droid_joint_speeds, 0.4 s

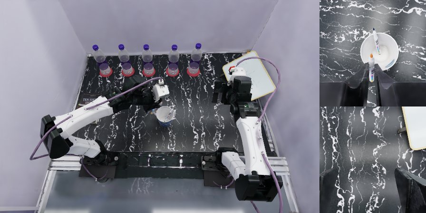R joints 1 51 53 -38 0 2, 276 -296 227, 81 2 -59, 2 -100 0, 90. L joints -48 74 64 -29 15 20, 218 13 214, 31 -74 -60, -94 -31 -12, 9. Camera -214 -38 958, 49 5 -87, 6 -100 -3

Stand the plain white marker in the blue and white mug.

[0.00, 0.00, 0.00, 0.00, 0.00, 0.00, 0.00, -0.10, 0.06, 0.02, 0.10, -0.08, -0.11, 1.00]
